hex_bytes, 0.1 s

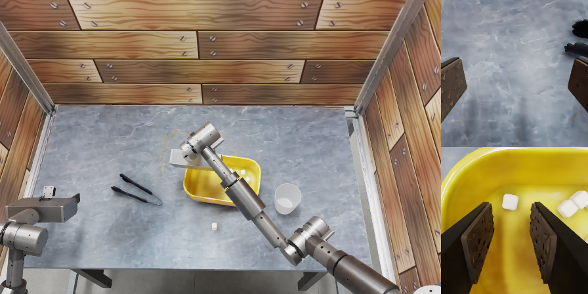R -75 1125 558, 6 95 32, 99 -2 -14, 27. L -478 1041 412, 2 81 59, 100 -1 -1, 78. Camera 1188, -1 87 49, 100 1 0

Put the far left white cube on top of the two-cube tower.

80180981B7F280A825AA8800800800800800800000
